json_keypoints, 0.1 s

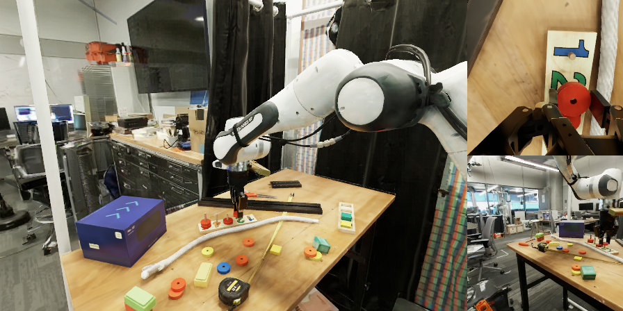R 688 -65 48, -1 1 -100, -90 44 2, 35. Camera 125 469 470, 71 -66 -25, -68 -73 -3
{"arm": {"points": [689.3, -66.3, 168.4, 712.8, -77.0, 48.0, 663.1, -52.6, 48.8]}}

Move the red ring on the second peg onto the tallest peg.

{"arm": {"points": [688.1, -69.6, 191.7, 705.5, -78.3, 71.5, 668.5, -60.2, 71.9]}}
